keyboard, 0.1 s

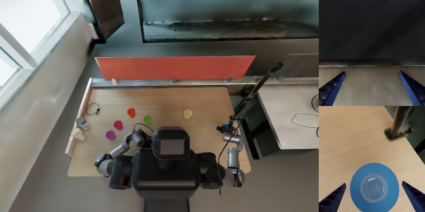R 564 1220 544, 24 71 67, 94 0 -34, 103. L -100 1277 382, 38 93 -1, -2 0 -100, 103. Camera 1294, -2 84 54, 100 3 0

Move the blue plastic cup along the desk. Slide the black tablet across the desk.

R> x40 L> d10 s1 e1
